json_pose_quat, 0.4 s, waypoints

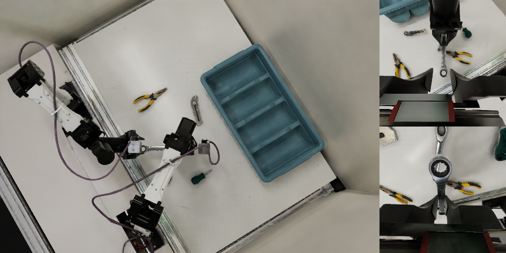R 274 -86 84, 4 -3 -100, -49 -87 1, 19. L 172 -20 143, 75 -42 -51, -48 -88 1, 50. Camera 294 -176 1340, 6 10 -99, 85 -52 0
{"right": {"position": [0.274, -0.086, 0.084], "rotation": [0.009, 0.967, -0.253, 0.023], "gripper": 0.019}, "left": {"position": [0.172, -0.020, 0.143], "rotation": [0.129, 0.842, -0.213, 0.479], "gripper": 0.050}}

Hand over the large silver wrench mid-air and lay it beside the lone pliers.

{"right": {"position": [0.264, -0.083, 0.090], "rotation": [0.013, 0.968, -0.248, 0.021], "gripper": 0.000}, "left": {"position": [0.168, -0.026, 0.136], "rotation": [0.121, 0.841, -0.217, 0.481]}}
